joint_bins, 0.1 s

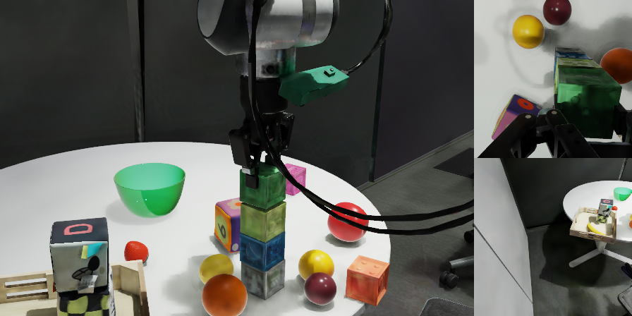R joints -7 12 -23 -130 9 142 -29, 461 -274 204, 0 0 -100, 14 99 0, 49. Camera 56 496 568, 47 -81 -36, -86 -51 0

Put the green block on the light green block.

128 128 128 128 128 128 128 26
